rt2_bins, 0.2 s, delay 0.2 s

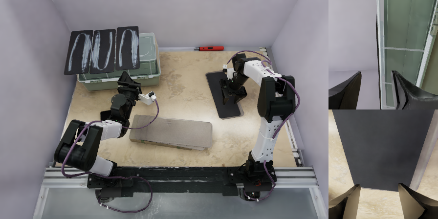R 357 -266 49, 3 16 -99, 14 -98 -16, 59. L 401 224 214, 98 -21 -1, -1 1 -100, 47. Camera -177 51 966, 48 1 -88, -3 -100 -3

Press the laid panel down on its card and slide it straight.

0 128 127 115 128 127 128 92 128 128 128 128 128 128 125
